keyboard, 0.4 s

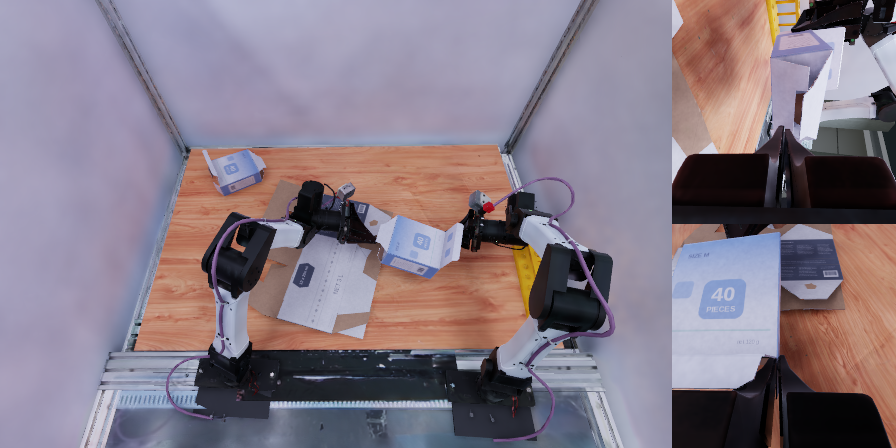R 271 828 481, -94 22 26, 29 8 95, 2. L 79 827 476, 99 17 -4, 16 -98 -11, 0. Camera 953, -2 85 53, 100 2 0

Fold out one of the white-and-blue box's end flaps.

R> x2 L> d1 r15 s1
